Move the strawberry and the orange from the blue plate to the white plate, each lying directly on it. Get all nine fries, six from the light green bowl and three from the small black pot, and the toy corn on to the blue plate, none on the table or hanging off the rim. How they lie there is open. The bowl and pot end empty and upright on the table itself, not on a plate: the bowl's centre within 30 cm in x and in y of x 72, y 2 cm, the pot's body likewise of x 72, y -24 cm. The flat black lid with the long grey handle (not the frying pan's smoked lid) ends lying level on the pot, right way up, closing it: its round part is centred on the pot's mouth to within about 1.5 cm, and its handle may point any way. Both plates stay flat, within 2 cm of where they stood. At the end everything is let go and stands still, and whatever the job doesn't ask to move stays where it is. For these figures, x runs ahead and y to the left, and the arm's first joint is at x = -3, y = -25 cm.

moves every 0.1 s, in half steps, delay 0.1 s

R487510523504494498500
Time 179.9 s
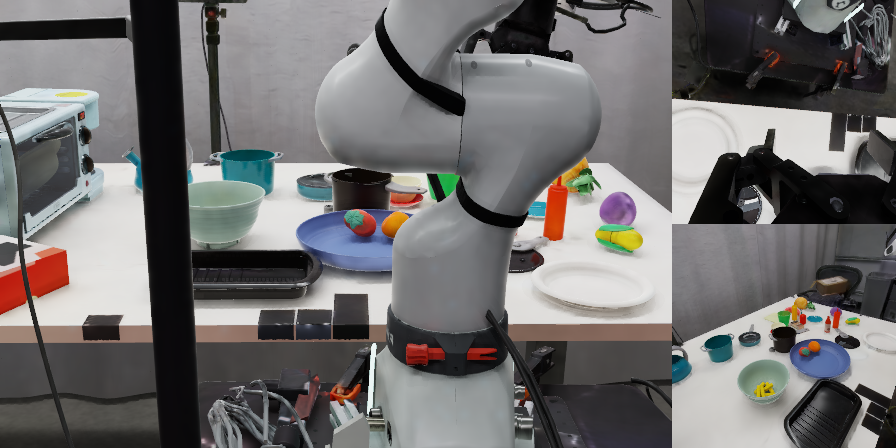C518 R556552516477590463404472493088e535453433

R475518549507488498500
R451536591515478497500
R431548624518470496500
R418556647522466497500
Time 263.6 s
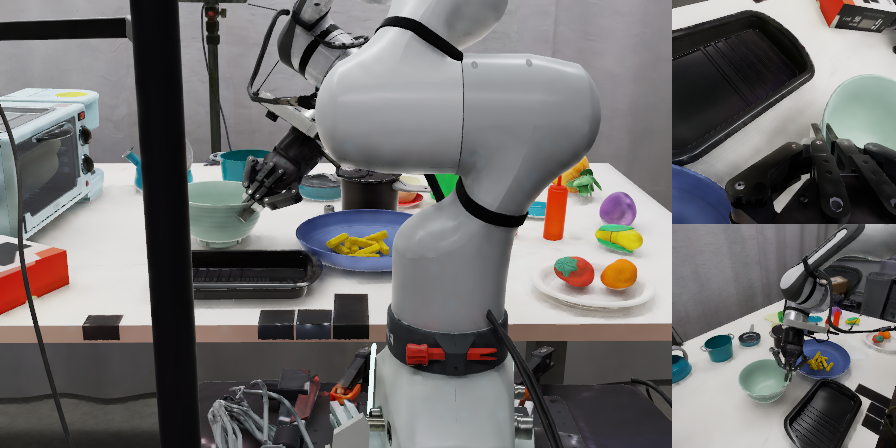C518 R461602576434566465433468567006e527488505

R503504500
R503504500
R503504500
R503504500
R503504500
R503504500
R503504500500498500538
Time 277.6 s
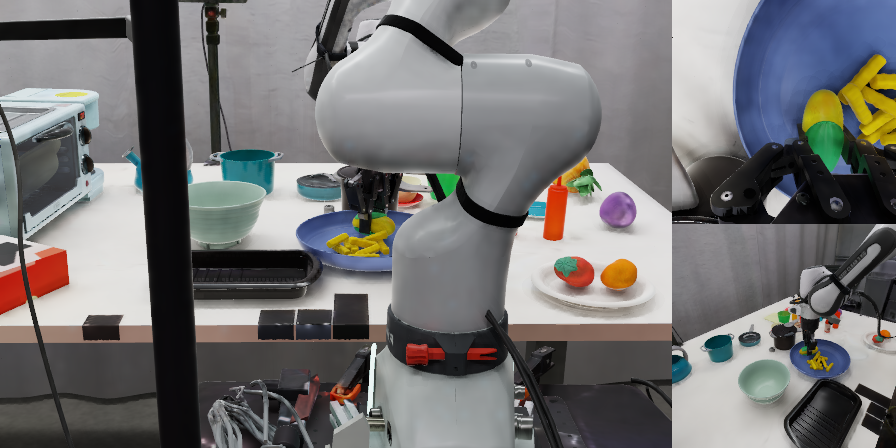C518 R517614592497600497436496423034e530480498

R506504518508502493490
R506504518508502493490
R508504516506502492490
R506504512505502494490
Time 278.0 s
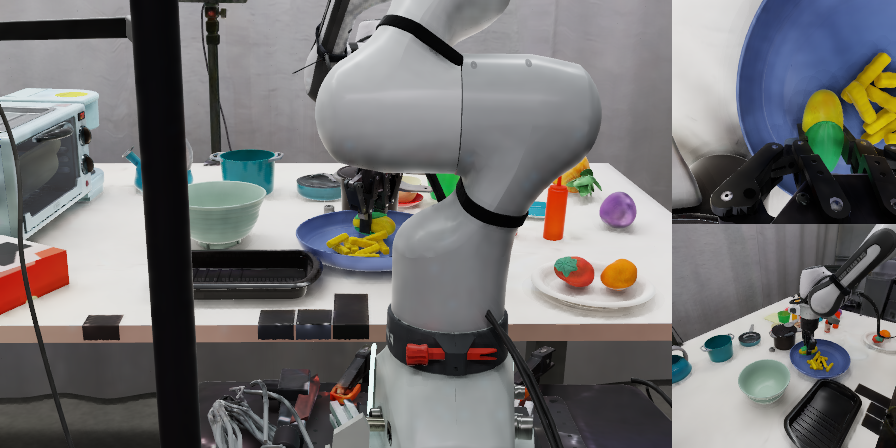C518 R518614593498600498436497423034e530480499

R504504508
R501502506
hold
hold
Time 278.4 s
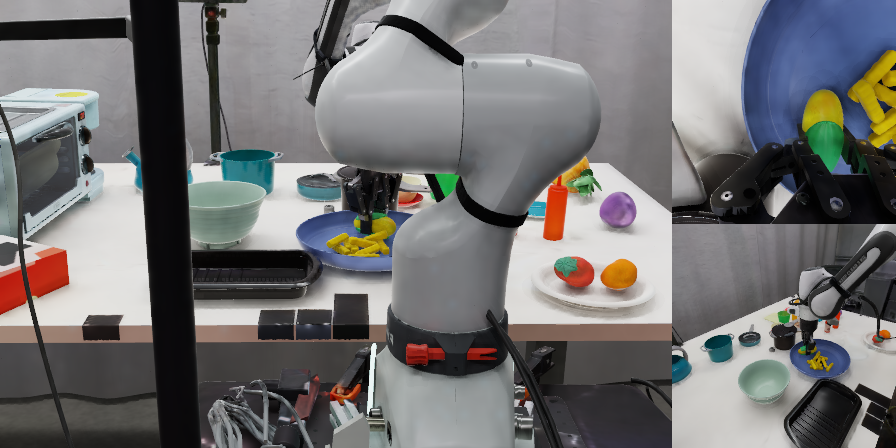C518 R518615594500600500435500424034e529480499

hold
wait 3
R500500500500500500520
R500500500500500500520
R500500500500500500520
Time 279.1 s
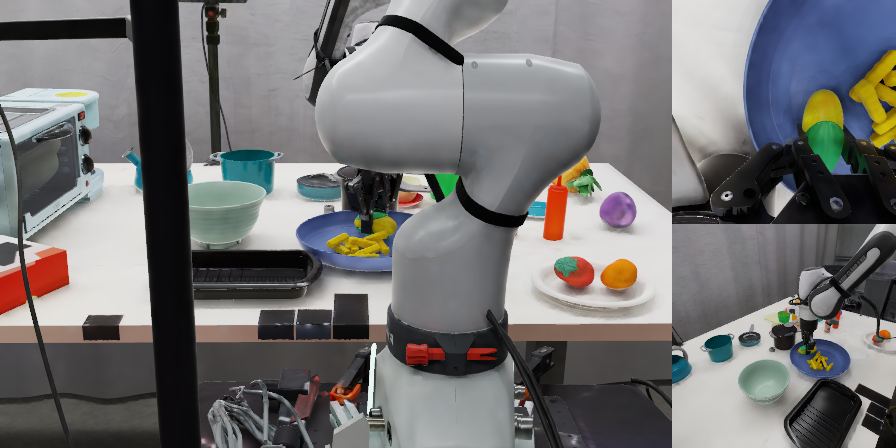C518 R518615595500600500435500424037e529481499

R500500500500500500514
R500500500500500500505
R498500499
R498500499
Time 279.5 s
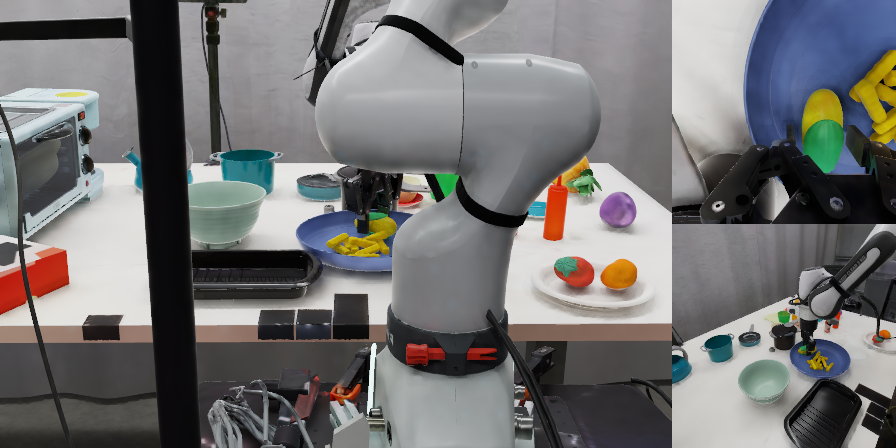C518 R518615595500600500435500424053e529480499

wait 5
R501474498
R501450498
R501406498
R501366493
R501340486
R498330480
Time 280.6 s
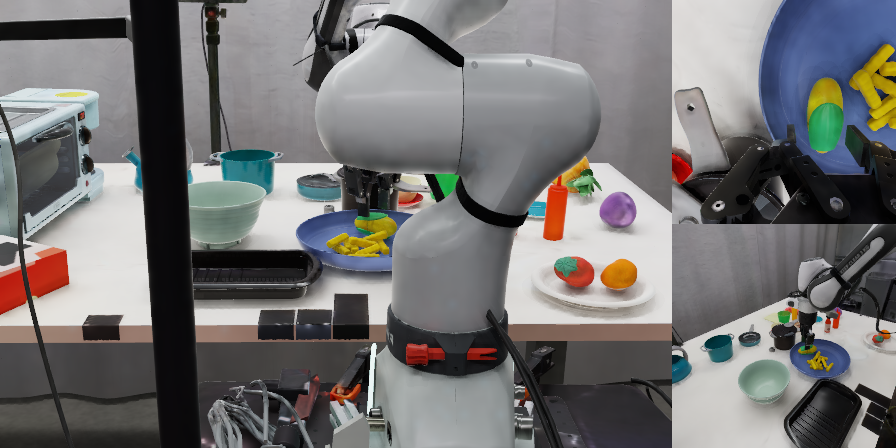C518 R519605597501600502435502424053e529477495

R496358476495500503500
R495394473493500505500
R494440475493500505500
R493474477492500507500
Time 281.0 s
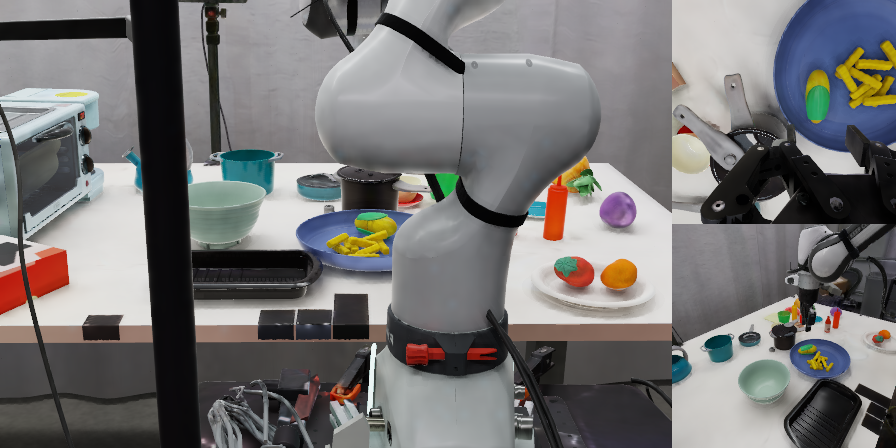C518 R519584597503600503435504424053e528470487

R492492478492500507500
R492496481494500508500
R491494483494500508500
R491494483494500508500
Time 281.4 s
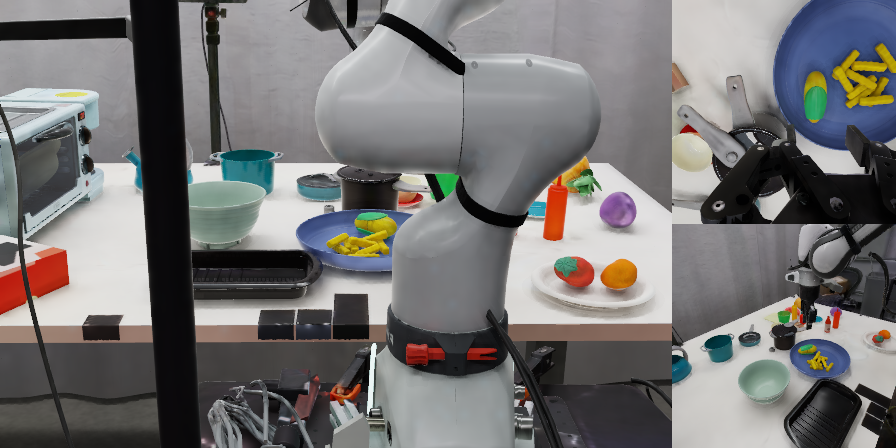C518 R519583597503600502435504424053e528469486

R494494485495500506500
R497492490
R499492494
R500492497
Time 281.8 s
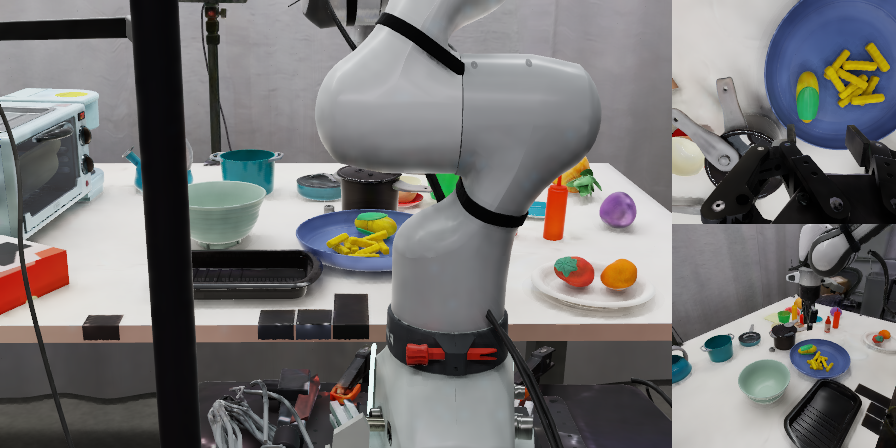C518 R518583595500600500434500425053e529469486

R500496497
hold
hold
hold
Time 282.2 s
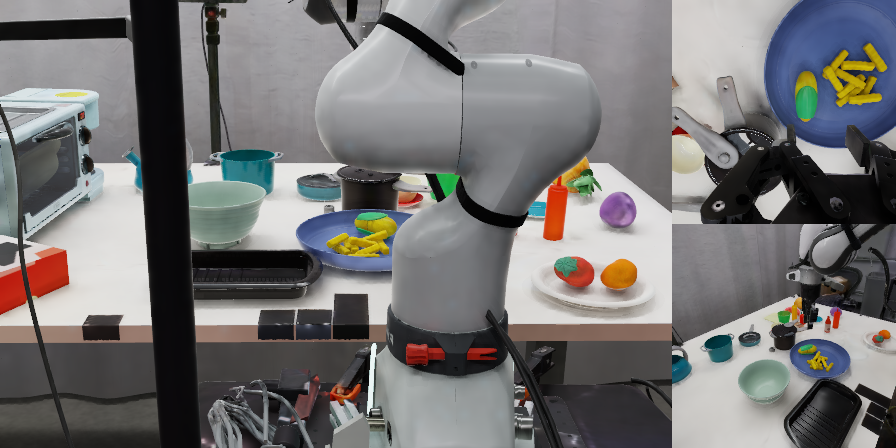C518 R518582595500600500435499424053e529468485

hold
hold
hold
hold
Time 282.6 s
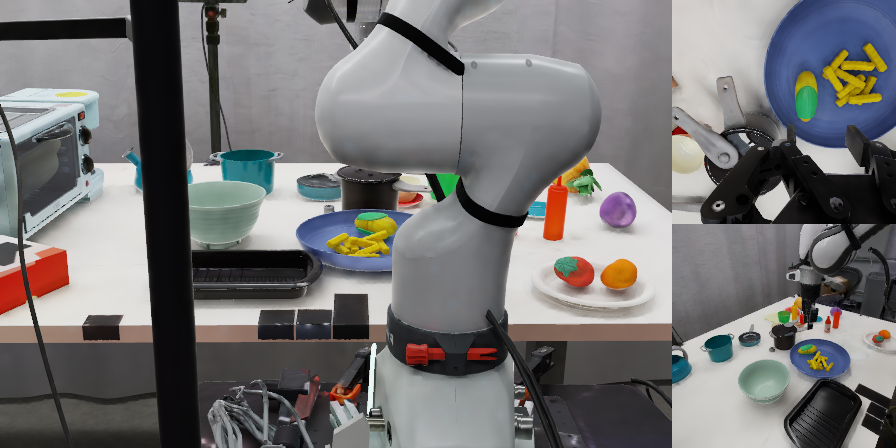C518 R518582595500600500435499424053e529468485

hold
hold
hold
hold
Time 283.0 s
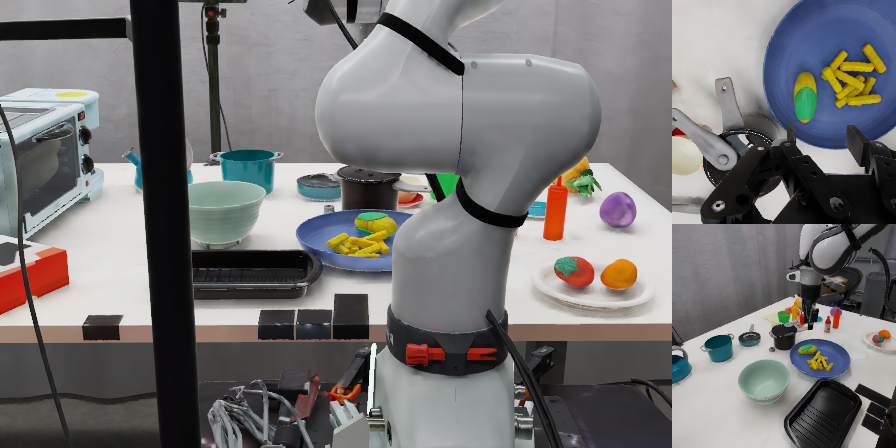C518 R518582594500600499435499424053e529468485

hold
hold
hold
hold
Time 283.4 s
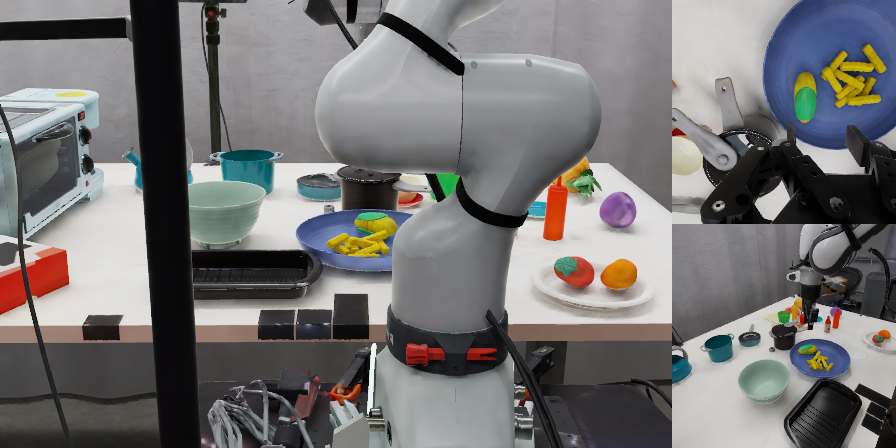C518 R518582594500600499435499424053e529468485

done
